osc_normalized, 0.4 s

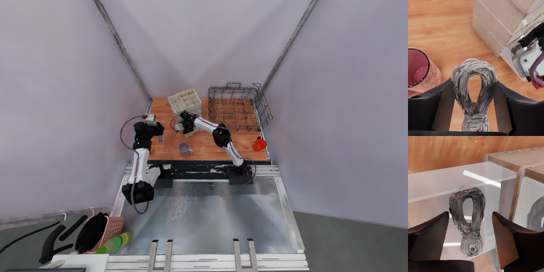R 401 107 43, 23 42 -88, 83 38 40, 60. L 304 295 207, 89 -22 -40, -21 -98 7, 48. Camera -164 3 936, 47 -4 -88, -4 -100 2

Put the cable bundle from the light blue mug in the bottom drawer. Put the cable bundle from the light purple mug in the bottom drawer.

[-0.051, -0.018, 0.475, 0.052, 0.006, -0.060, -0.13, 0.001, 0.000, 0.002, 0.000, 0.000, 0.000, 0.89]
